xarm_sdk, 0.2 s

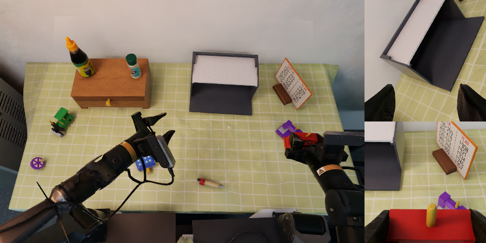R 217 -301 241, 82 -3 -58, -4 -100 -1, 58. L 253 76 238, 70 -59 -39, -68 -42 -60, 48. Camera -13 19 861, 40 2 -91, 2 -100 -1
right.set_servo_cartesian([216.8, -301.1, 241.2, -179.2, -54.8, -3.0])
right.set_gripper_position(496)
left.set_servo_cartesian([253.5, 76.5, 237.8, -123.4, -44.2, -105.2])
left.set_gripper_position(406)

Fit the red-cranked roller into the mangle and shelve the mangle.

right.set_gripper_position(148)
left.set_servo_cartesian([261.8, 47.6, 210.1, -120.3, -40.4, -115.9])
left.set_gripper_position(415)
